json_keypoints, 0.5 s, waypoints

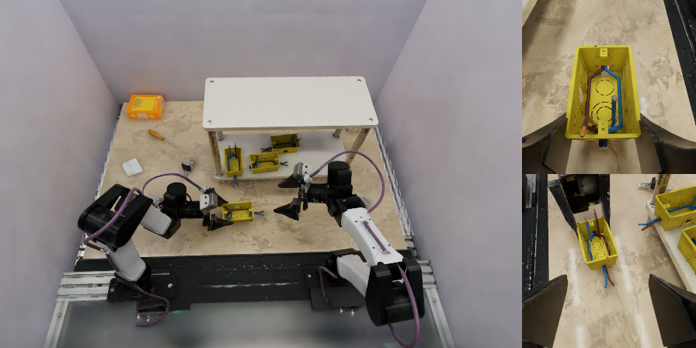R 216 -133 172, 22 95 -21, 97 -24 -5, 86. L 216 31 59, 4 -98 -19, -100 -4 1, 60. Camera -166 -26 983, 50 -6 -87, -7 -100 3
{"right": {"points": [189.4, -247.3, 198.0, 164.8, -120.5, 175.1, 267.6, -145.9, 169.8]}, "left": {"points": [211.7, 148.8, 82.0, 176.6, 29.4, 59.3, 256.3, 32.8, 58.5]}}

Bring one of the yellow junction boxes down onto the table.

{"right": {"points": [205.9, -231.2, 127.9, 158.1, -112.3, 99.7, 264.0, -116.4, 102.3]}, "left": {"points": [206.8, 151.6, 56.7, 188.6, 33.5, 34.6, 227.3, 33.9, 34.0]}}
